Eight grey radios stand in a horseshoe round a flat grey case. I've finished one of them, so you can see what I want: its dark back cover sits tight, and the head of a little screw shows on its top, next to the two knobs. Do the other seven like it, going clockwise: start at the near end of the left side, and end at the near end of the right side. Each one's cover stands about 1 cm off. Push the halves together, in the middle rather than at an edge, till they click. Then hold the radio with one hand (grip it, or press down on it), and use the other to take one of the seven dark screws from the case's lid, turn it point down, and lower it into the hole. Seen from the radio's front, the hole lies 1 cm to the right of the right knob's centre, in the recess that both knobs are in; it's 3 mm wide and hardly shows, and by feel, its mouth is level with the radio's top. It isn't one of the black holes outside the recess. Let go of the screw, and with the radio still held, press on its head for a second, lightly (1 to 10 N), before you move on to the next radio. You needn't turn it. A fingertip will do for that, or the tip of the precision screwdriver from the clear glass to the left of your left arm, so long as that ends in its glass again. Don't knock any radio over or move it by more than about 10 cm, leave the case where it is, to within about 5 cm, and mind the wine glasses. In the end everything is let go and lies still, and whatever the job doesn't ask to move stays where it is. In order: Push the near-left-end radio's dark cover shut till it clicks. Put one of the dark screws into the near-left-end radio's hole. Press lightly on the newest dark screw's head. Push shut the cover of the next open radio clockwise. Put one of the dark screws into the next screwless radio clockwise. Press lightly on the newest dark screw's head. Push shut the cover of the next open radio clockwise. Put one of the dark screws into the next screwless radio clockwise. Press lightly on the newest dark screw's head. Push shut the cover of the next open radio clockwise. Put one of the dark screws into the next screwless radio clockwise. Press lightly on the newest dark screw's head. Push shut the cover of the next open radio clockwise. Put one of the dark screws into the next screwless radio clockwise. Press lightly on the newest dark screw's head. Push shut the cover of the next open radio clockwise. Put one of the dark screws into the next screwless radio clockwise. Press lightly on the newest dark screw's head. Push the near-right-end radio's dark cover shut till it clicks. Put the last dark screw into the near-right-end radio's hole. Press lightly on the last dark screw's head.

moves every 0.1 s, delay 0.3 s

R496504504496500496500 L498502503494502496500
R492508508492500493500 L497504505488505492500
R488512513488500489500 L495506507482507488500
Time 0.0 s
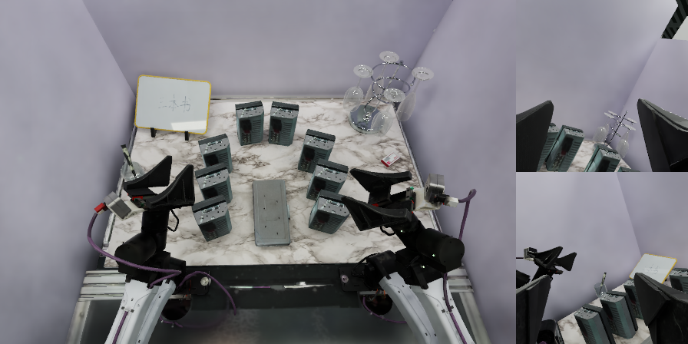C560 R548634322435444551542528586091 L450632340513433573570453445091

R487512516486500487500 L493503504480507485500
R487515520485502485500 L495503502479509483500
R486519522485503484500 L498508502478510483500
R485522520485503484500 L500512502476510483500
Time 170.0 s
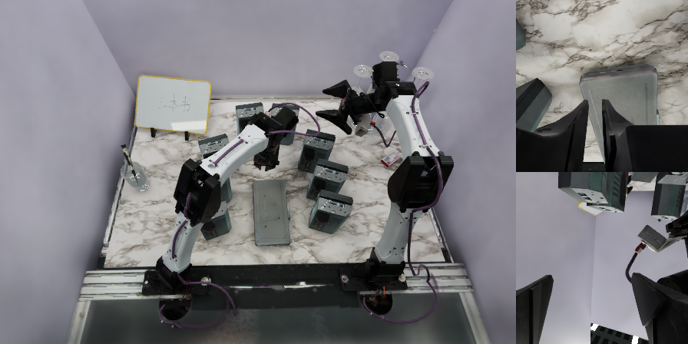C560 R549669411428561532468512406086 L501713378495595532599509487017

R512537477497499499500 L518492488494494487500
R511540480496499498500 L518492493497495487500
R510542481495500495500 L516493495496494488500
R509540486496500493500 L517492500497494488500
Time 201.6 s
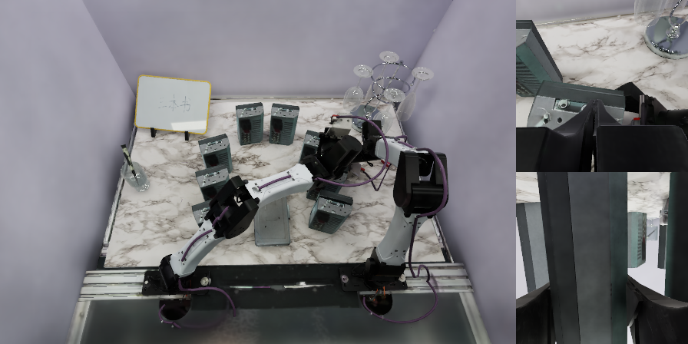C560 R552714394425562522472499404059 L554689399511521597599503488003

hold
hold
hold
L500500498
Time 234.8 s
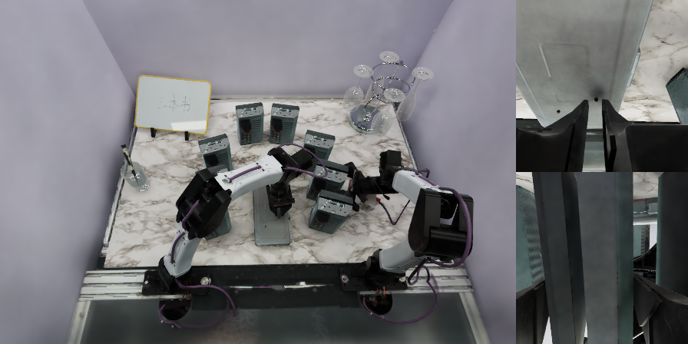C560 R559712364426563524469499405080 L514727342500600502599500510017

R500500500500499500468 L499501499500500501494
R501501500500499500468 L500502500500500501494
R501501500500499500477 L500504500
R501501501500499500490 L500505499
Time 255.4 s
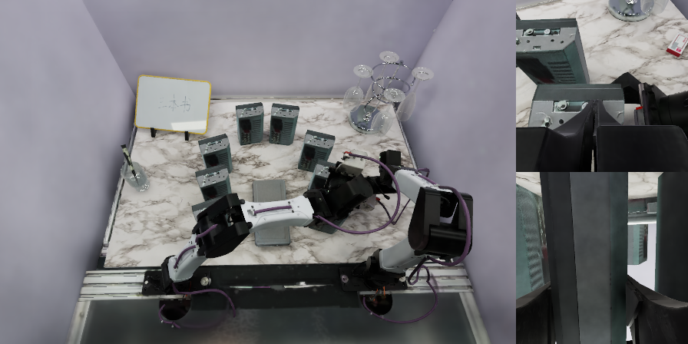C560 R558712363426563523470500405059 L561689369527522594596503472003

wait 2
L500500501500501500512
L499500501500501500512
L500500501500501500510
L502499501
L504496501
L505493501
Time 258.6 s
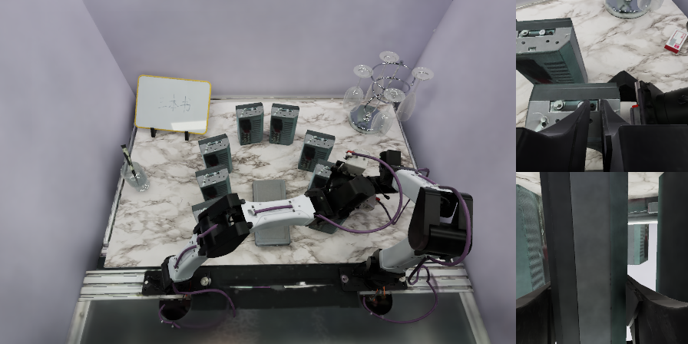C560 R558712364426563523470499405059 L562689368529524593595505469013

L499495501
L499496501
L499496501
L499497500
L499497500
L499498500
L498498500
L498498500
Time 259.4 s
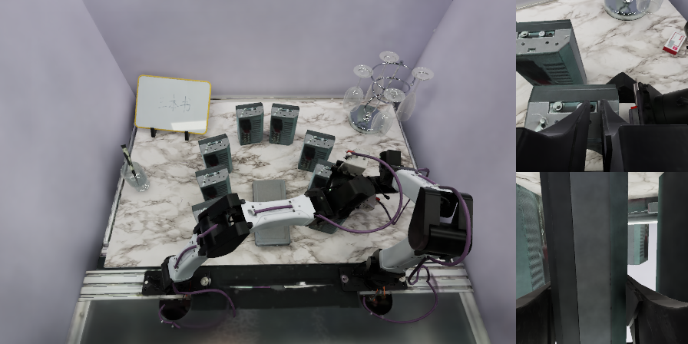C560 R558712364426563523470499405059 L563689368529523593595504469013

L499498500
L499498500
L499498500
L499498500
L499498500
L499498500
L500498500
L500498500
L499496502
L498495505
L498495504
L499495503
L499495503
L499495503
L499495503
L499495503
L499495503
L500495502
L501496500
L502497499
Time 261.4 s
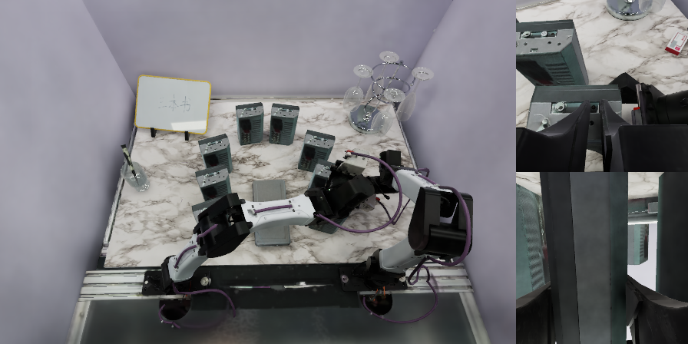C560 R558712364426563523470499405059 L562689369528523593595505470013

L502498498
L502499499
hold
hold
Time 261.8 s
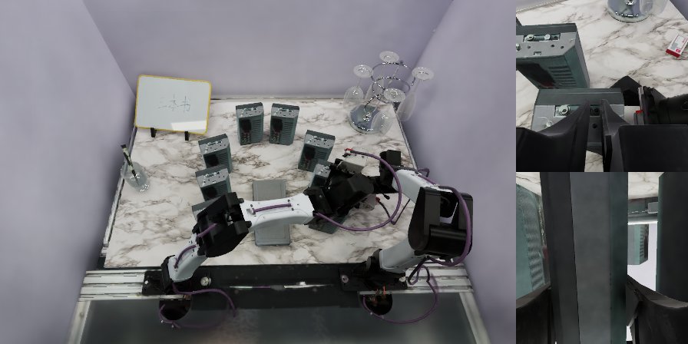C560 R558712364426563523470499405059 L562688370528523593595504470013

L499499500
L496499501
L496499501
L496500501
L497503502
L497506502
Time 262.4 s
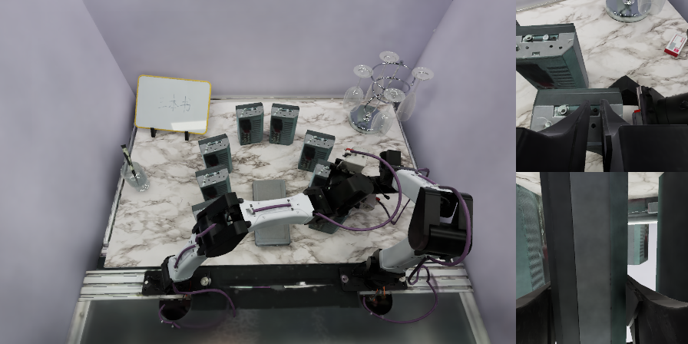C560 R558712364426563523470499405059 L562687369529523593595504469013

L498507501
L499506501
L500503500
hold
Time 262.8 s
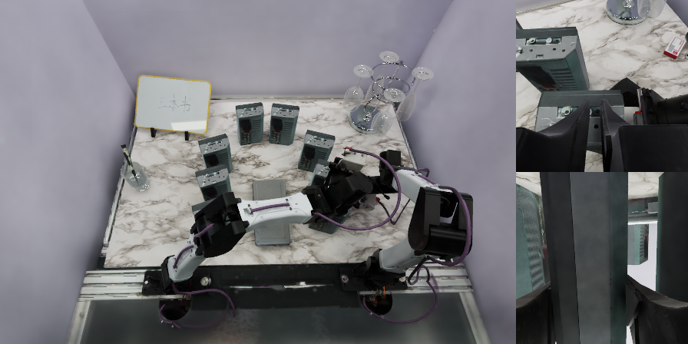C560 R558712364426563523470499405059 L561686370529523593595503470013

hold
L500501500500500500487
L500501501500500500487
L499502500500500500493
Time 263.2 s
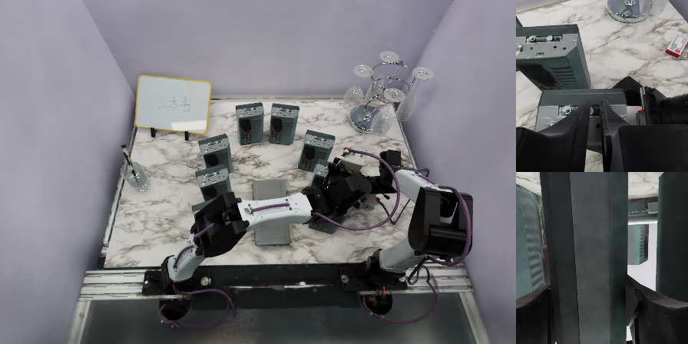C560 R558712364426563523470499405059 L561687370529523593595504470013

hold
L500503500
L500503500
L500504501
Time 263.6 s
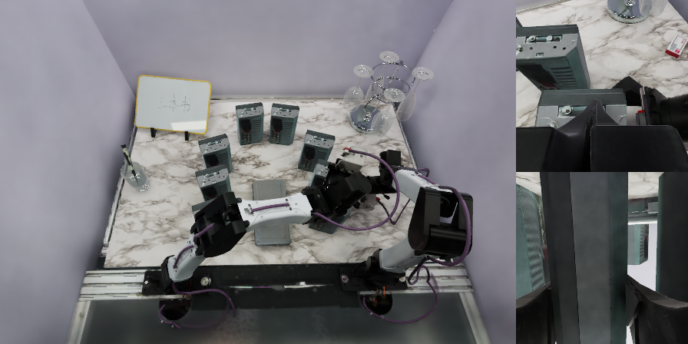C560 R558712364426563523470499405059 L561688370529523593595504470000

L500507500
L500507500
L500506500
L500506500
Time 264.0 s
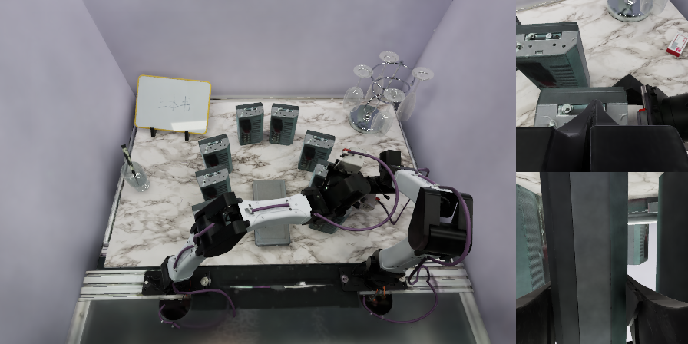C560 R558712364426563523470499405059 L561689370529523593595504470000

L499506500
L499506500
L499506500
L499506500
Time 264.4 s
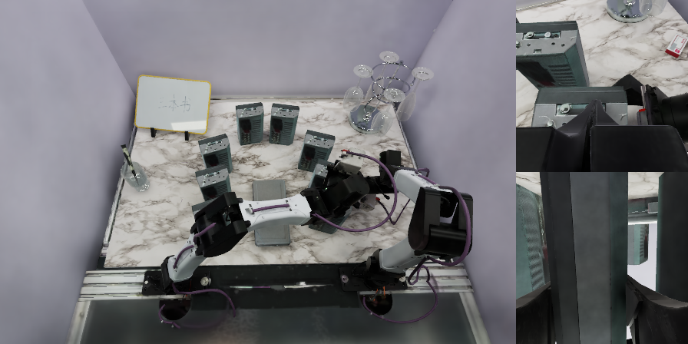C560 R558712364426563523470499405059 L561689370529522593595502470000

L499506499
L499506499
L499505500
L499505500
L499505500
L499505500
L499505500
L499505500
L499505500
L499505500
L499505500
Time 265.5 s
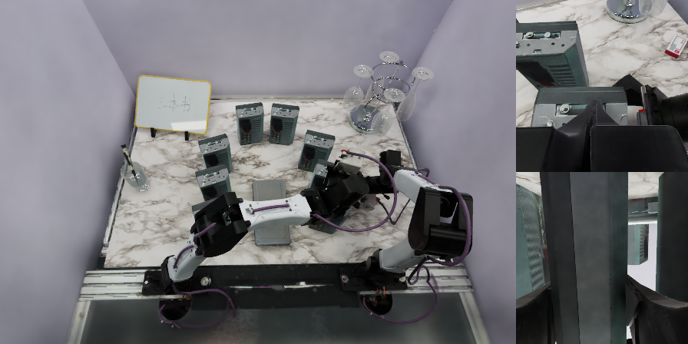C560 R558712364426563523470499405059 L561689370529522593595502470000

L499505500
L499504500
L499504499
L499504500
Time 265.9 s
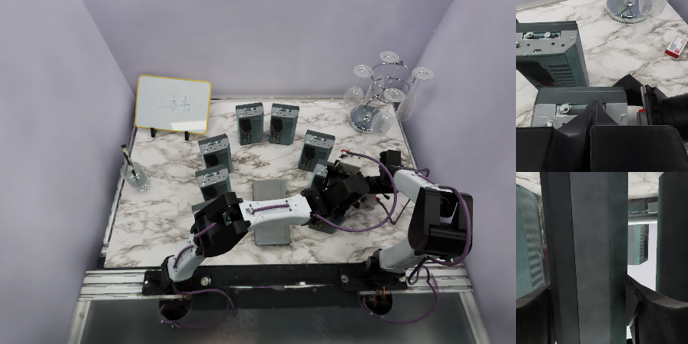C560 R558712364426563523470499405059 L561689370529522593595502470000

L499504500
L499504499
L499504500
L499504500
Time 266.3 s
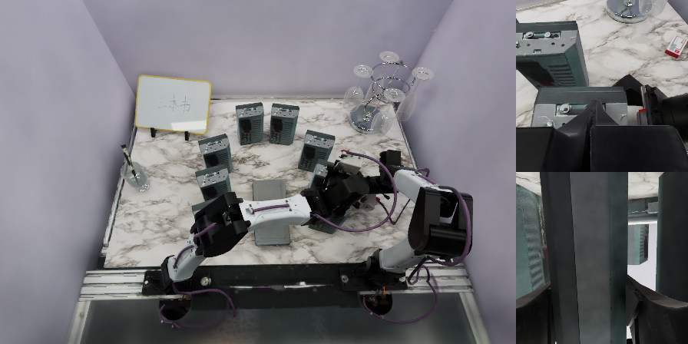C560 R558712364426563523470499405059 L561689370529522593595502470000

R500500500500500500516 L499491500
R500500500500500500516 L499478499
R501499500500500500514 L499463500
R499494500 L500449500
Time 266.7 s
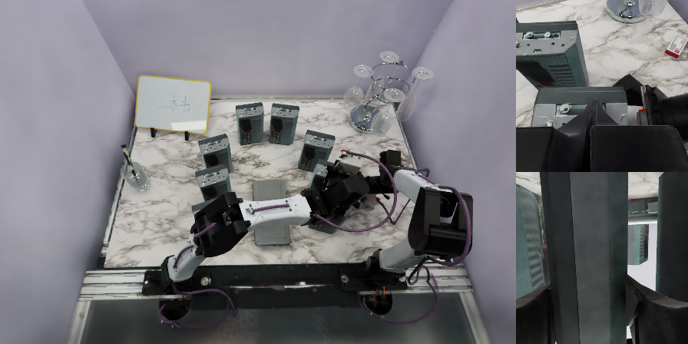C560 R558712364426563523470499405060 L561689370529522593595502470000

R499493500 L503444501501500496500
R499486500502499503500 L495442496497502494500
R501478501502499503500 L484448492491505495500
R503466501503499502500 L471456486484506496500
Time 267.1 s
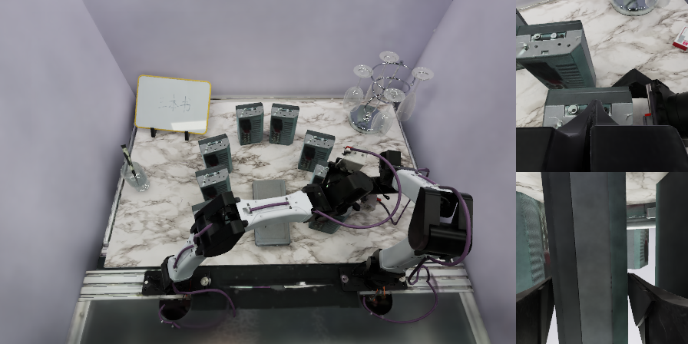C560 R559713363427565523469499405074 L560686370527526593595509470000

R505455503505499502500 L462453482480506494500
R505457503506500502500 L471451484485504490500
R506454501505500502500 L472460480484503491517
R506452498503500503500 L473474477483502493517
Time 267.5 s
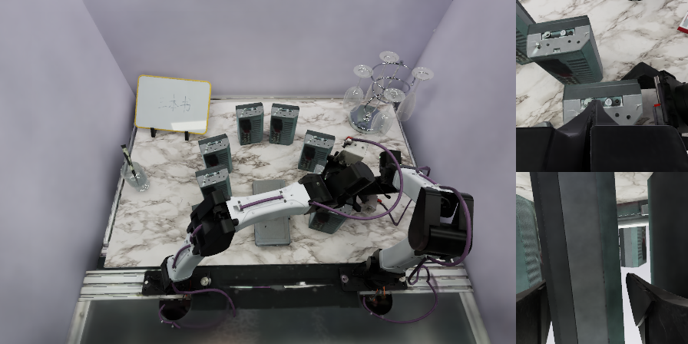C560 R559711362427565520470495405074 L554683368528539588593513465000

R506455499503500503500 L478482479485502494515
R506449499504499503500 L476488480484501495500
R505446496504499503500 L475490481484500495500
R505448496503499503500 L477492482485499495500
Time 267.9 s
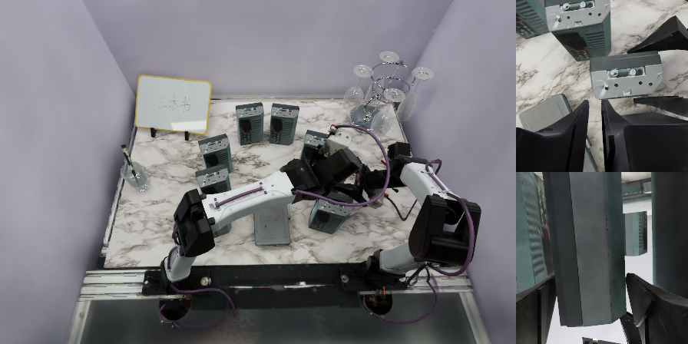C560 R561701363428566521469497405074 L543681363528556578592508461016

R502453489505499502500 L476499481485499496500
R498460481505499501500 L477505480484499496500
R497465478505500501500 L480506480485499496500
R496469476506500500500 L481506481486499496500
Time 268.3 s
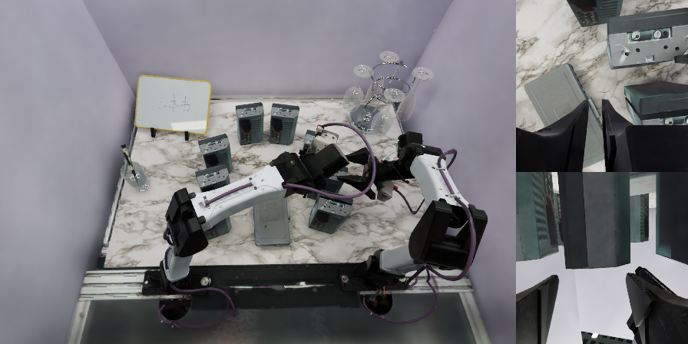C560 R564690364428566522469499405074 L534686358525570567592506460017

R495475475506500499500 L483507482486499496500
R495481475505500498500 L484508482487499496500
R494488472504500497516 L485510482487499496500
R493496470503500498516 L486511481487498496500
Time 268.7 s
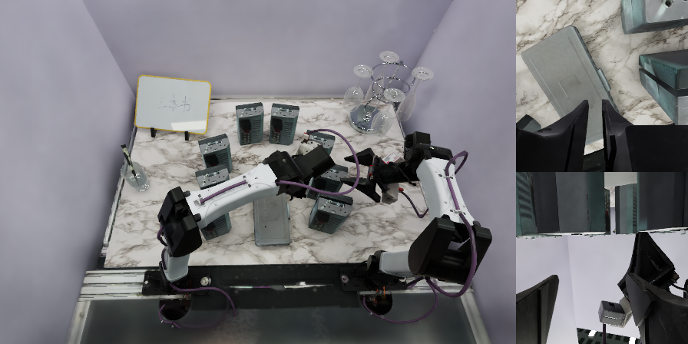C560 R563683357428566523470500405074 L524696352518583552592505460017

R492501469502500498512 L486513481487498497500
R493500477 L494503487492499495500
R492503477502499498500 L493504488490498495500
R492507476502499498500 L493506489489498496500
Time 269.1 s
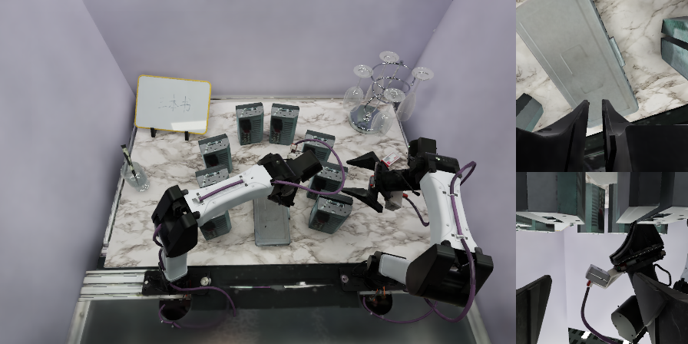C560 R561680349431567526470505405089 L515706345512592537592504460017

R492510475502499498500 L492506490489498496500
R493510476503499498500 L492507490487498498500
R494509480503499497500 L495506490486499498500
R494510483502499498500 L498506492486499498500
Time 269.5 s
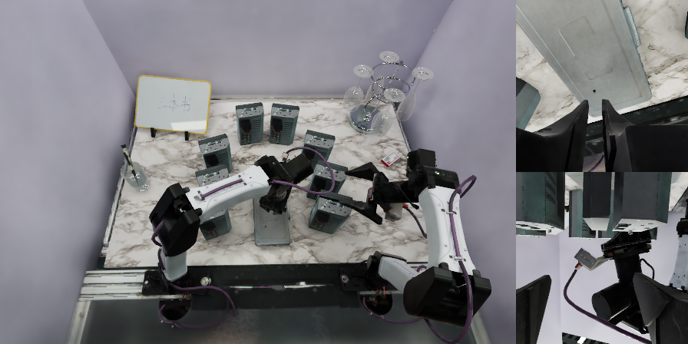C560 R560682341433569526471507405090 L508714340507597523592502462017

R496508491500499499500 L501509494490500499500
R499506499498500501500 L505510496493501500500
R501504505496501502500 L508508497497502500500
R501505506495501503500 L510506498498502499500
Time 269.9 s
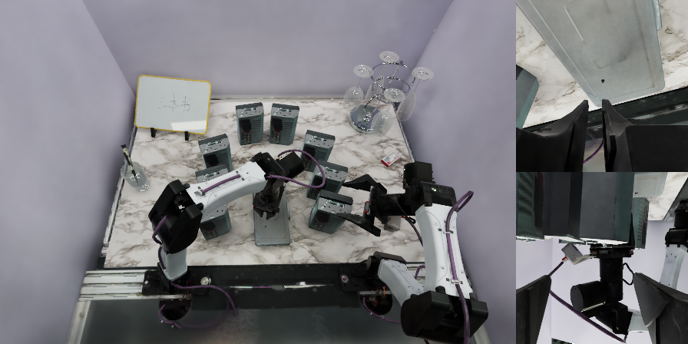C560 R558686334435571526473510404090 L503717337504599509594499465017

R500504505496501503500 L510505500
R500503504497501502500 L510504500500502498500
R500502504498501502500 L510504501500502499500
R500501505498501502500 L511505501
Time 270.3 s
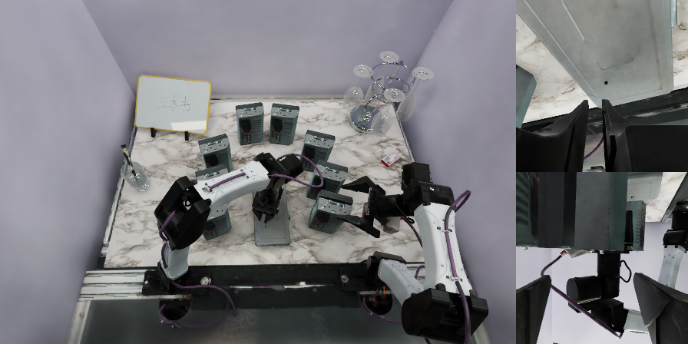C560 R558688334435572523473506404090 L502721335501600503594500465017

R500501505498501502500 L510504502
R500501505498501502500 L512501502501502497500
R500499504 L512499502502502497500
R500498504 L512499502502502497500
